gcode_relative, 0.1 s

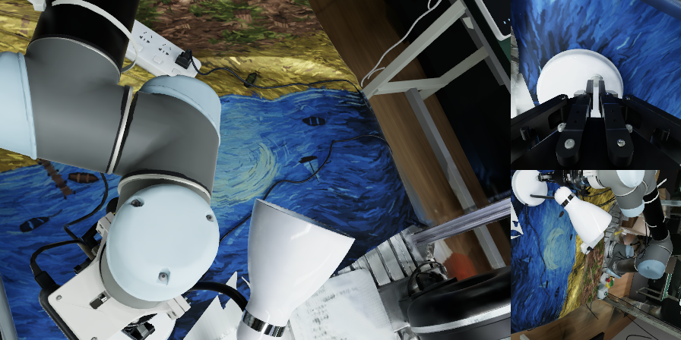R 723 -288 59, 0 3 -100, -93 -36 -1, 9. Camera 778 -401 758, -22 51 -83, 40 83 40

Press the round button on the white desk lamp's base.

G91 G1 X0.1 Y0.0 Z-1.2 A0.0 B0.0 C0.0 S0.0
